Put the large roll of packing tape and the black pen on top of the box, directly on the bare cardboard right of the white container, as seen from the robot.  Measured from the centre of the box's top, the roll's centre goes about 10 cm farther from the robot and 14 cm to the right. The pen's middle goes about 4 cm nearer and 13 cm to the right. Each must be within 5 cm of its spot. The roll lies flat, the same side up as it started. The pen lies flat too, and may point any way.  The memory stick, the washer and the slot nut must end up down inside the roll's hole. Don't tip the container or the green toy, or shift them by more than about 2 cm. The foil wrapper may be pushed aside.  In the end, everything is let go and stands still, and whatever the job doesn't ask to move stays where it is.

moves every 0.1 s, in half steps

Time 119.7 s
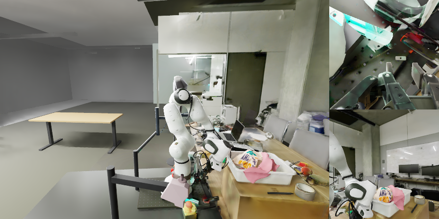C511 R572686511467591527576509564030e524534516

R500522521507506499500
R500522521507506499500e544496495
R500520521507504499500e542494487
R503514520507504499500e538492482
R503510520509504500500e532492479
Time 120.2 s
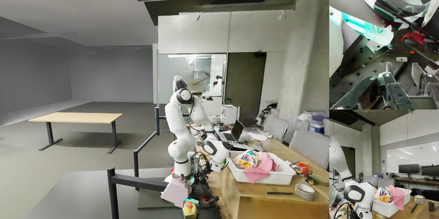C511 R571689511467591526576509564030e527535518

R504506518509506500500e528492479
R504506518509506500500
R505504519507506499500e523494483
R505504519506506501500e521494482
R505502516506504501500e520494481
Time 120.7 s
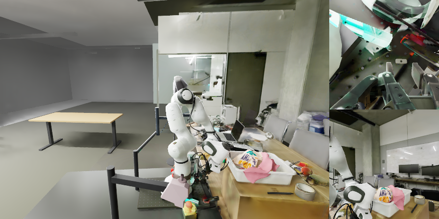C511 R570690512467590528577509563030e529534518

R507502513
R510500510
R513498505
R514496503
R514494503
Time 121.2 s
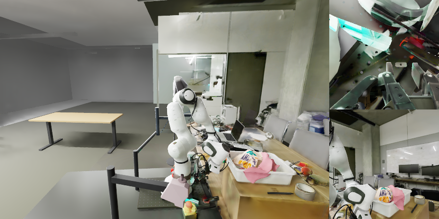C511 R570690513467589531578508562030e531534515

R514494503
R511496504
R508496502
hold
hold
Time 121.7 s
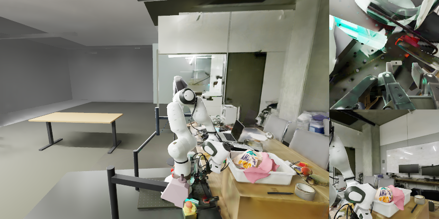C511 R572690514468589531578507562030e531534515

hold
R497498498
R497498498
R497498498
R497498498
R497498498
R497498498
R497500498
R497500498
R497500498
R497500498
R491514504501504503500
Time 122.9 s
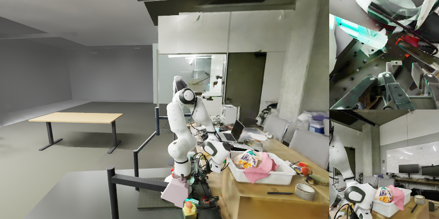C511 R572690514468590530578507563030e532534515

R485528510503508504500
R487528511503508502500e548498488
R489536516503512502500e566498475
R494536519506514501500
R496536519507512499500
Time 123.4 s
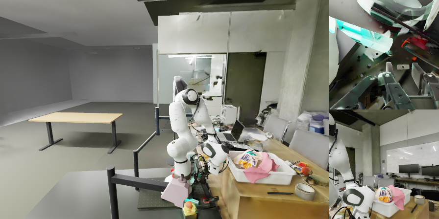C511 R568694514466589530579510560030e537534515

R500528521508510498500
R502524524508508498500
R504522525507506495500e558496441
R507520524507506495500
R511516522507504495500e550498439
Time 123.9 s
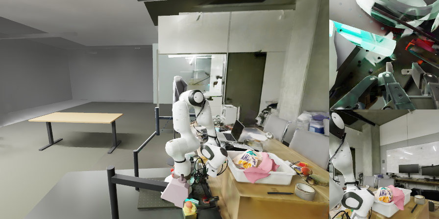C511 R566698515465588531580511559030e545534511

R516514520507506495500
R520512522508504493500
R525512521507504492500
R527510517505504491500
R525506512504502493500
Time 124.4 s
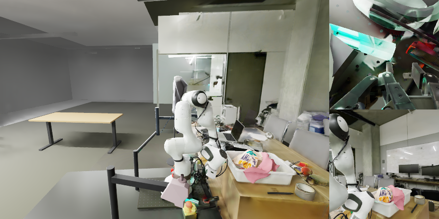C511 R565700516465587534581510558030e549535511

R526504507502502492500
R524504506499502493500
R524504506499502493500
R524504506499502493500
R524504506499502493500
R524504506499502493500
R524504506499502493500
R524504506499502493500
R524504506499502493500
R524504506499502493500
R524504506499502493500
R516504504500502496500
R508504502499500497500
R502504501
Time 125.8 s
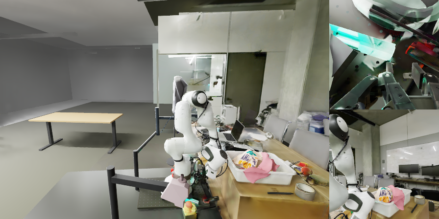C511 R565700516465587535581510558030e549535512

R500504500500500500500
R500502500e498502512
R500500500
R503498499
R504496500
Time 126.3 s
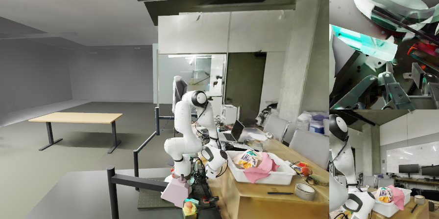C511 R564699516463586535581511558030e549535512

R506496501e490494485
R509494505e489494487
R511494509
R511492509
R510492508
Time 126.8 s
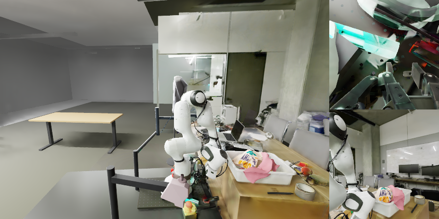C511 R564698515464587535580510559030e547534512

R510492508
R508496507e486502517
R506498506e490502517
R508498507
R510500508
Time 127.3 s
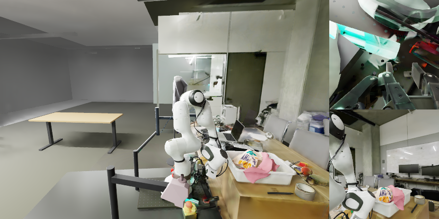C511 R564698515464587534580510559030e545534513

R510500510
R510500510
R509500509
R503500506
hold
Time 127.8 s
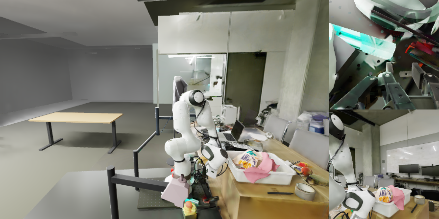C511 R565698516464587535581510558030e545535514

hold
hold
hold
R502500501499498497500
R505502503
R507502504498498495500
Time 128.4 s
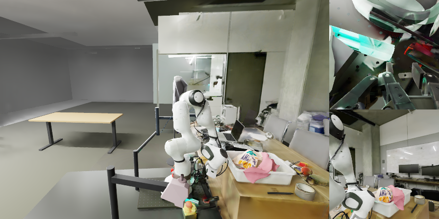C511 R565698517465587535581510558030e545535514

R510502503499498493500e489502515
R511502501499498493500e488504518
R510502499499496493500
R506502497500496496500
R504504497
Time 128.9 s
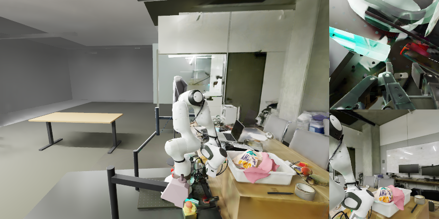C511 R566698518467588534581508558030e544535516

R502504497
R503506495e509504509
R507506492e508506511
R507506492
R507506492
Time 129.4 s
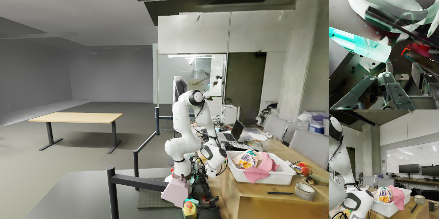C511 R566699518466588534581509558030e544536518

R506506494
R507504495
R507504495
R507504495e503510523
R507504495e502510526
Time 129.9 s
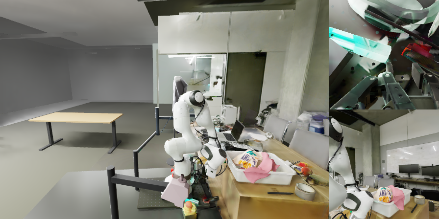C511 R566700518466588534581509558030e545537520

R508504493
R509502491
R509502491
R508500493
R507500495
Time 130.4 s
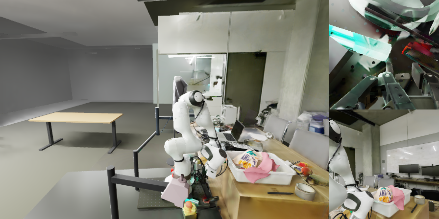C511 R566700517466588533581509558030e545538523

R506500497
R505500498
hold
hold
hold
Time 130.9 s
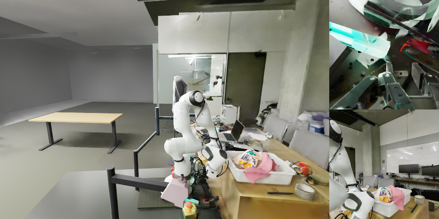C511 R567700517467588535581507559030e546538523

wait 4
R498502499
hold
hold
R500500500500500500470
R500500500500500500470
R500500500500500500472e496502507
